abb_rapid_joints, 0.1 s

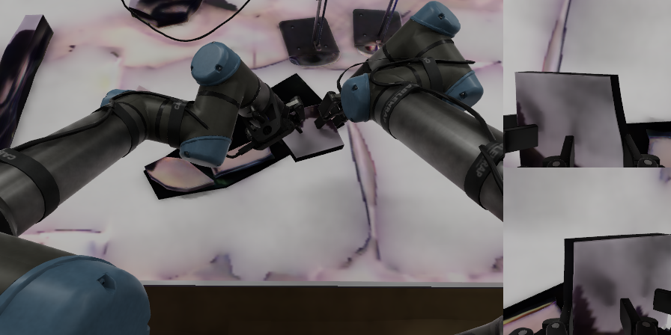R joints -74 -99 -107 -58 119 -182, 521 -166 192, -8 50 -86, -31 81 50, 44. L joints -105 -99 -112 -39 66 141, 492 -77 192, 16 -47 -87, -27 82 -50, 44. Camera 1 -1 862, 51 1 -86, 1 -100 -1
T_ROB_R: MoveAbsJ [-74.4,-99.4,-107.0,-58.2,119.3,-182.4], vmax, fine, tool0;
T_ROB_R: g_MoveTo 44.3;
T_ROB_L: MoveAbsJ [-105.5,-99.3,-111.9,-39.3,65.9,141.4], vmax, fine, tool0;
T_ROB_L: g_MoveTo 44.5;

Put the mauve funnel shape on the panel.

T_ROB_R: MoveAbsJ [-74.7,-101.9,-105.2,-58.2,119.6,-183.2], vmax, fine, tool0;
T_ROB_R: g_MoveTo 44.0;
T_ROB_L: MoveAbsJ [-105.2,-101.4,-110.7,-38.3,65.8,141.2], vmax, fine, tool0;
T_ROB_L: g_MoveTo 44.0;
